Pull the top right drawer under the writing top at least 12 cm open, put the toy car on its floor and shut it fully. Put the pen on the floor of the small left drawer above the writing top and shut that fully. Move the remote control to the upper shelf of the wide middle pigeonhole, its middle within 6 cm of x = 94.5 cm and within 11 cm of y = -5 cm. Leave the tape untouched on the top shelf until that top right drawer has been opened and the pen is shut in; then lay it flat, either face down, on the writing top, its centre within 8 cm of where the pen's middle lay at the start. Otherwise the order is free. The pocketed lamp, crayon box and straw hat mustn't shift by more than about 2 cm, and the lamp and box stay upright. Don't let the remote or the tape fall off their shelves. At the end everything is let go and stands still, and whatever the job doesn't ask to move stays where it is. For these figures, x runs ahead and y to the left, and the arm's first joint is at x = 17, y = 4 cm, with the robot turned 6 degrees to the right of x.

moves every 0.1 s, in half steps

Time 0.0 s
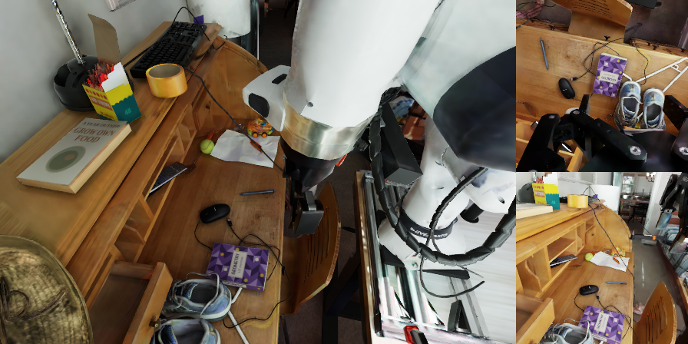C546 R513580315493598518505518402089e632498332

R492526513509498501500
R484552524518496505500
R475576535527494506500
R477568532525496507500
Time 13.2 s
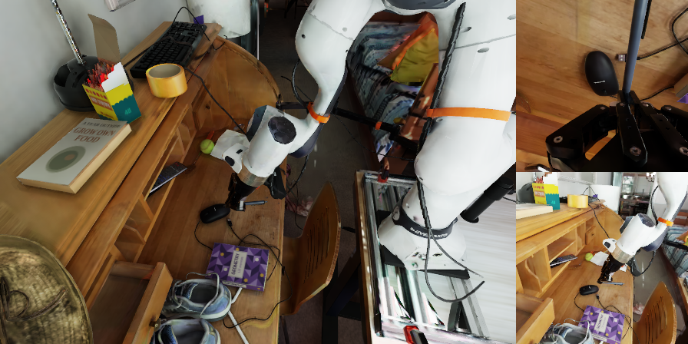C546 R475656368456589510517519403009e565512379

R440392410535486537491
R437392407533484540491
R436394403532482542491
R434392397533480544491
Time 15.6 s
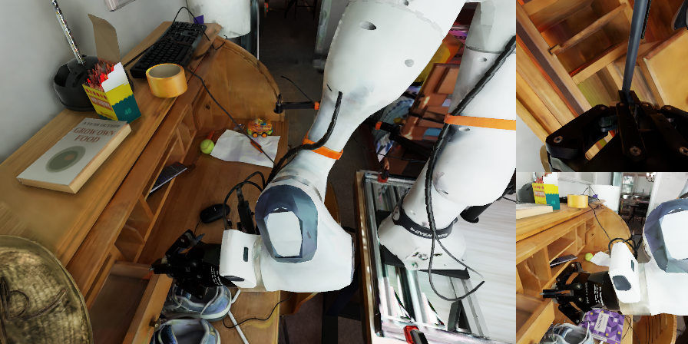C546 R450613301406532510522582446009e566501346

R442464415507484523491
R435468413508484525491
R428468405510482526491
R425476406508484527491
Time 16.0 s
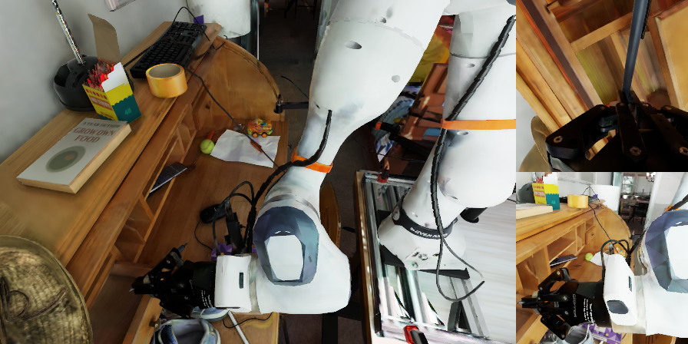C546 R445609290403522505518587455009e559505346

R420482412508484525491
R427490428502488518491e427556500
R433494441498490513491e440548496
R438494450492492509491
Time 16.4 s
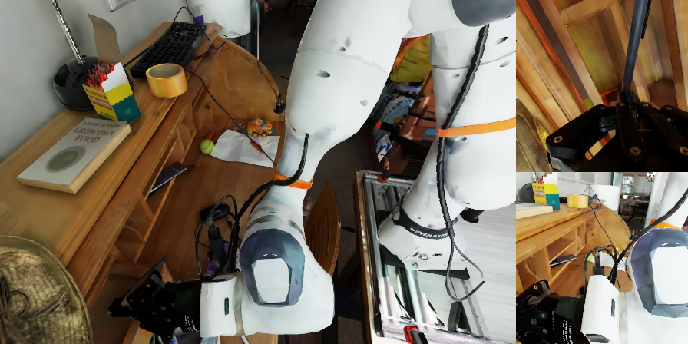C546 R438611283401517501515590459009e551511346

R444492455490492507491
R447496458484492501491
R448502462479492494491
R449508466473490487491e476524510
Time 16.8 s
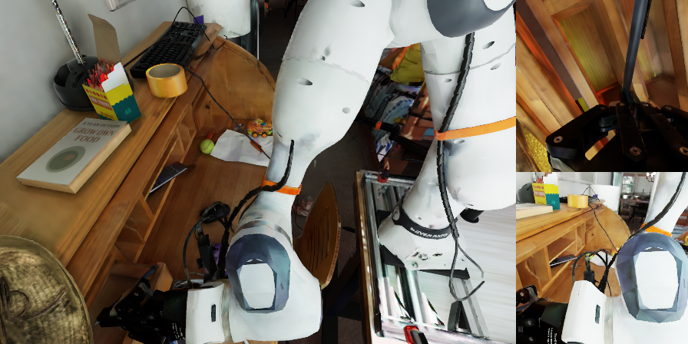C546 R434613279402519498518588456009e547514346

R451510469469490482491e479522513
R452512475462492478491
R457516476458492473491
R461524483452494469491
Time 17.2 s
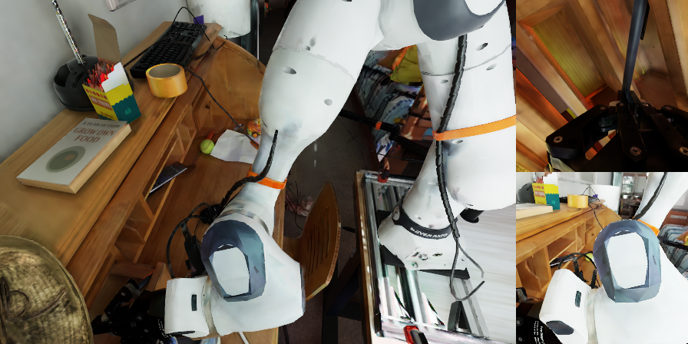C546 R431617278405531492530579447009e546516348

R462526491452496467491
R464512492461498477491
R466508492464498478491
R471504486464498478491
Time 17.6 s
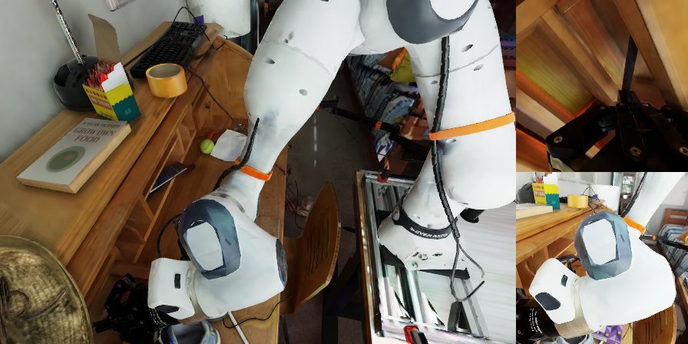C546 R429623279411543485542566437009e543519352

R472500486464498478491
R472494486470500484491
R476496489472500486491
R476498489472500484491
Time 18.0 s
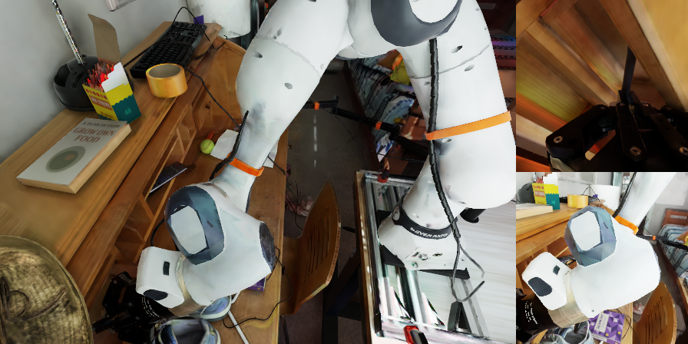C546 R428624279415549480548556432009e542521356

R477502493469500482491
R477506495469500480491
R479502494472502486491
R481500491479502492491
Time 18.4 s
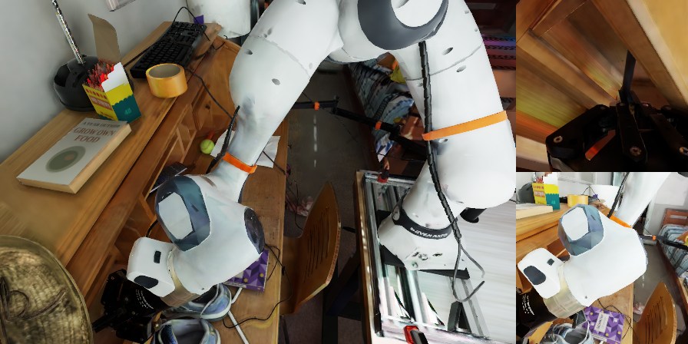C546 R427626280419554475552546428009e540524358

R482496491484502495491
R484496490487502498491
R486494490487502498491
R486494490489502497491
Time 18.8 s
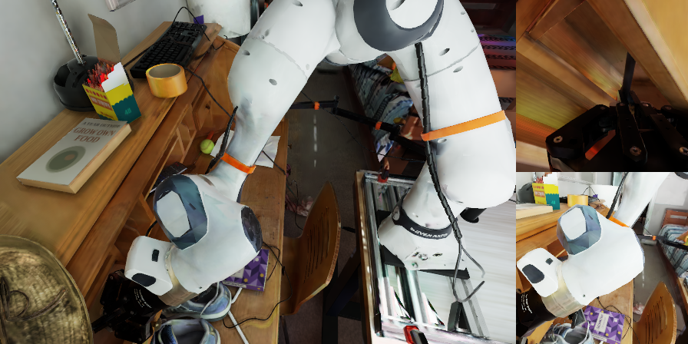C546 R426626279420554475553544427009e540525359

R487494492489502499491
R488492495492500500491
R491492499
R496490499
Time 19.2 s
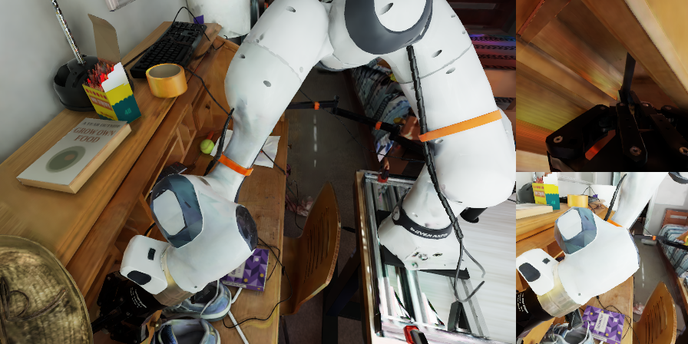C546 R425626279420554473552539424009e539527361

R497492499
R499492498
R500492500
R500494500
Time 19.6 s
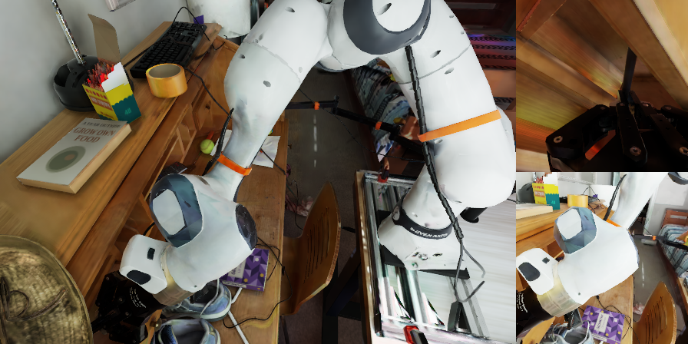C546 R425626278420553472553540425009e538527361

R501496502
R501496502
R501496502
R501496502
R501496502
R501496502
R501496502
R503496501
R503498501
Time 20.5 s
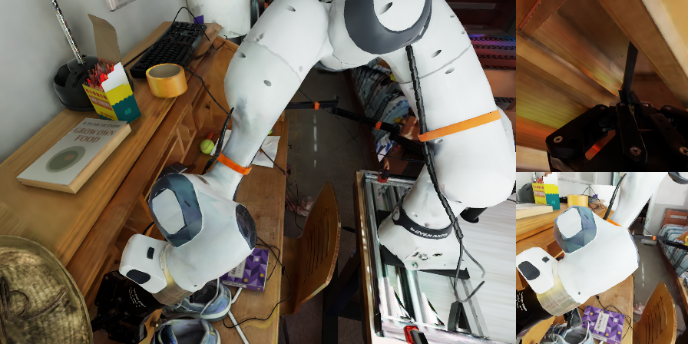C546 R424625278420553472553540425009e539527361

hold
R504502501
R504504501
R504504501
R503504501
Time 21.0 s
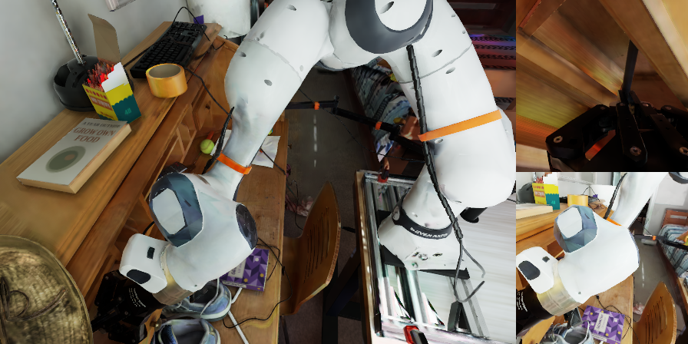C546 R425625278420553472553540425009e539527361

hold
hold
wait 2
R501500502502502499514
R500500500502502499511
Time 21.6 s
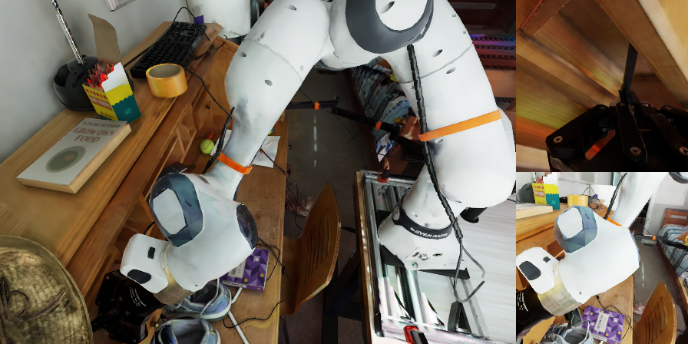C546 R425625279420553472553541425013e539527361

R500500500500502500511
hold
hold
hold
